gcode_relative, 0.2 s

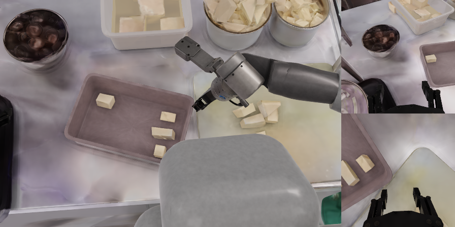R 422 -32 99, 29 17 -94, 67 -73 7, 48. L 360 439 233, 76 -31 -57, -37 -93 1, 72. Camera -32 81 1051, 40 -2 -92, -6 -100 0

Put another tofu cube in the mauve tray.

T1 G91 G1 X-2.5 Y-16.5 Z0.2 A-0.7 B1.8 C-1.4 S49.5
